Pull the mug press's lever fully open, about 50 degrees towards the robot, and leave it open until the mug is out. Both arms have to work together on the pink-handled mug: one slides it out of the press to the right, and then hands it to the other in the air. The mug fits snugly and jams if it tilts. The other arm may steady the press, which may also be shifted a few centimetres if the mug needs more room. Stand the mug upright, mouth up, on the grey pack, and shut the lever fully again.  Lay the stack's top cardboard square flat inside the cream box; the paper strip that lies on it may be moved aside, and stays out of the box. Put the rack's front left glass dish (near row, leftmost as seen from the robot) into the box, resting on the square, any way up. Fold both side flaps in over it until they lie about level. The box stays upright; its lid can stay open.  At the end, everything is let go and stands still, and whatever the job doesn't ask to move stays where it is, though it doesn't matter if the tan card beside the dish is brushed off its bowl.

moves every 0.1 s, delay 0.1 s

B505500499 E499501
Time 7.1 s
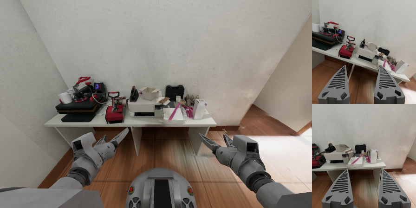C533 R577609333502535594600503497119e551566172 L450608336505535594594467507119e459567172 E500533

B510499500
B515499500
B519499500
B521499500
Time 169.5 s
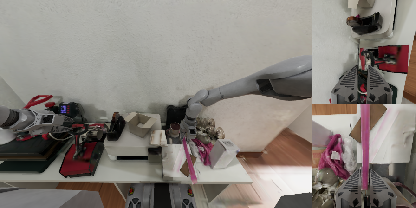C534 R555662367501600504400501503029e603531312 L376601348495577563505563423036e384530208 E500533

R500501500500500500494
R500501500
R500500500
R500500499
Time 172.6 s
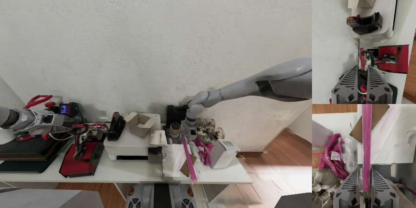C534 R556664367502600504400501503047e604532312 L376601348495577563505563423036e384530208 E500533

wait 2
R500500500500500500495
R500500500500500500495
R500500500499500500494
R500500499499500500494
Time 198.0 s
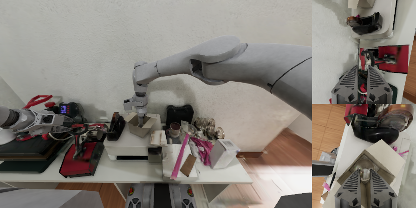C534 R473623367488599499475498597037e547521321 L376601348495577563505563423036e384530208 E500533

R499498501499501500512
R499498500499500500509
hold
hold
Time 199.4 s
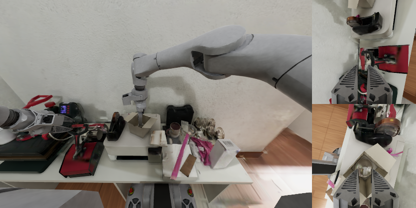C534 R473611367489599498474499597048e548515321 L376601348495577563505563423036e384530208 E500533

R502462501500502502500
R508472499499505507495 L511499499501498493496
R514482497498508512495 L523497497502496486500
R522489499497510514490 L528496497502495483492
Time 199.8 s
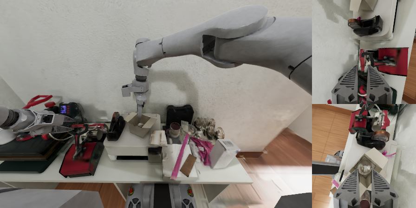C534 R473601366482598498478498597045e554509321 L379600348499577564510563423034e384531207 E500533

R523492499497510514492 L528496498502494483495
R524495497498510513490 L529497499502494483493
R525496495498510513493 L529497501503495483500
R527497495499511513490e564526488 L530498503503495483492
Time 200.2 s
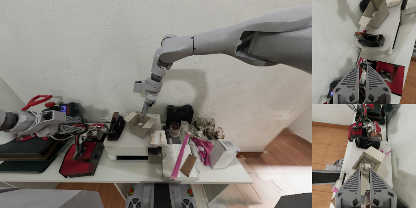C534 R481597364461592499492497600029e581512320 L393600347514574566533559427023e386536204 E500533

R529498495500511514492e565530482 L530499503502495483495
R532504492500511513490 L531501505502495482492e506525498
R531503492501510513492 L532502506502495482495e506528499
R528504492502510514491 L533499509503495483493
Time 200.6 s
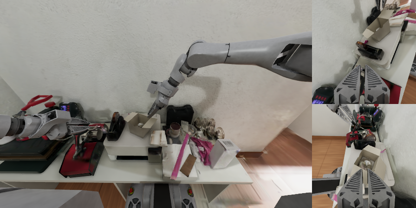C534 R490596362447584506504495600016e602520313 L405601348526568568549551430014e387542203 E500533

R528506492502510514494 L534501510502495483500
R525509491502510514495 L535503510502495483500
R523510491502509514495e541532446 L534503511502494484500
R516510493500506509500 L520501507501496490500e507521501
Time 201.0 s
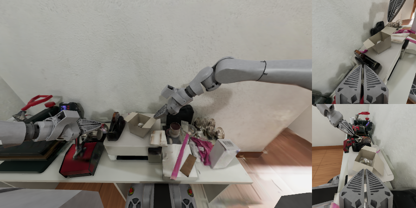C534 R500598359431570518519493598000e622531294 L421603351538558572566538435006e390552204 E500533

R513512494500507509500 L520502508502496489495e509523501
R512512494502508512500 L528505511502495486495
R512519490501509514500 L532508512502494483500
R509520490500509514500 L529508512502494483500
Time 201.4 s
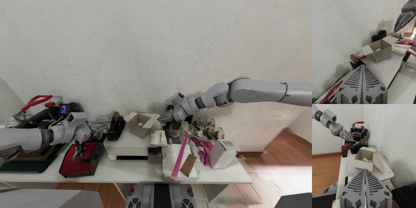C534 R504602357423558527529494596000e630539279 L432606354543550575576525440000e394561204 E500533

R505514493500506508500 L516504508502496490500
R501513494500505507500 L513503508502497491500
R498513495501506508500 L516506508501497489500
R498516493500506509500 L515506508501496489500e515522501
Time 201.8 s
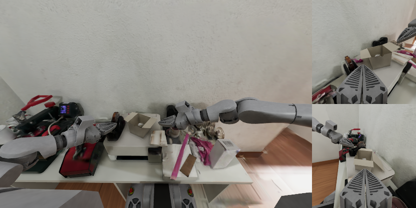C534 R505606355419548534537496593000e633543269 L440609357547542578582513444000e398568204 E500533

R499511494499503505500 L508502506502497494500e512516500
R499510496499503504500 L506502506502498495500
R499509499500504504500 L506503506501498495500
R498510497500503504500 L506503505501498495500
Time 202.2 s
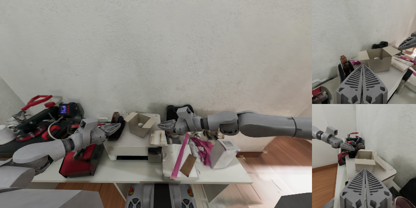C534 R503609354418542538541498591000e633546265 L444611359547537580584507447000e402573204 E500533

R498508497500502503500 L506502504501499495500
R499507498500502503500 L505502504501499496500
R499507498500502503500 L504501504500499497500
R499507498500502502500 L504501503500499497500
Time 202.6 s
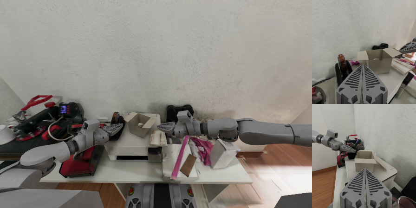C534 R503611353417537541543499590000e633548264 L446612360548534581585503448000e404576205 E500533

R499507498500502502500 L504502503500499496500
R499506498500502502500 L504503503500498496500
R500506498 L502500503
R500504499 L501498502
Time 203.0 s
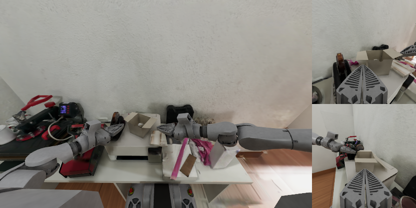C534 R502612353416535542545500589000e633549263 L447614360548533581586499449000e405577205 E500533

R501503500 L500497501
R501503500 L500498501
R501503500 L500498501
R501503500 L500498501
R501502500 L500498501
hold
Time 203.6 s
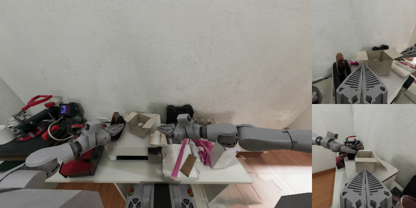C534 R502612353417535542545500589000e633549264 L447613361548532581586499449000e405578206 E500533

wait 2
R492502504 L504502508
R484504508 L507504515501500500500
R480504508499500500500 L508506518
R480503508 L507506518
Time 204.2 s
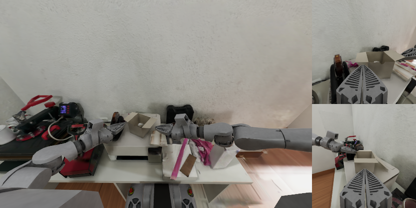C534 R498614355417535543546501589000e632550267 L450614365549531582586499449000e405580209 E500533

R485492507 L506503517
R491482505 L505502516
R494476504 L500494511
R496475504 L495486507
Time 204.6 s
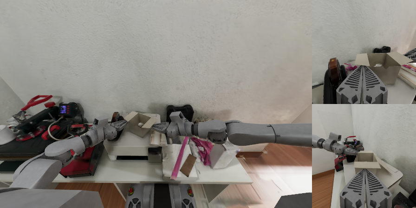C534 R493610356417536542546502589000e630551272 L452613371548531582586499449000e404582215 E500533

R494476506 L496479503
R491478508 L501479500
R486482509 L507481496
R483484509 L511483494
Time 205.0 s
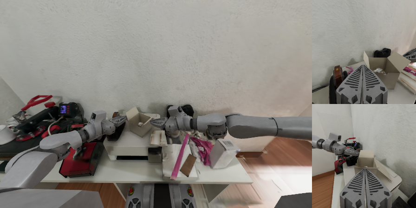C534 R491603358417536543546501589000e630549274 L451605372548531582586500449000e402581216 E500533

R481490510 L516488491
R481494511 L518493489
R480500511 L520501487
R482503510 L520507488
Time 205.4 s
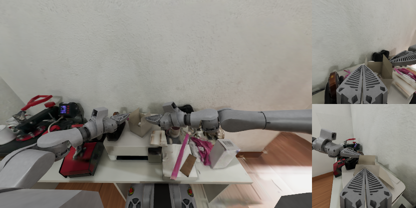C534 R484601362417536543546501589000e627550282 L457599369548530582586500449000e403581215 E500533

R488503506 L512508491
R491504504 L509508493
R493504504 L509509494
R493503504 L509508494
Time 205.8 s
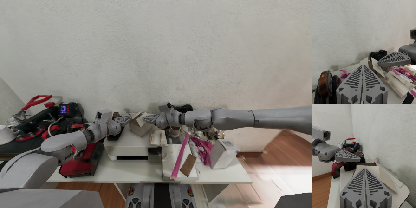C534 R479603364417536543546501589000e623552287 L463601366548531582586499449000e405582213 E500533

R494501503 L507506495
R495499503 L505505497
R497500503 L503506498
R498501503 L502507498
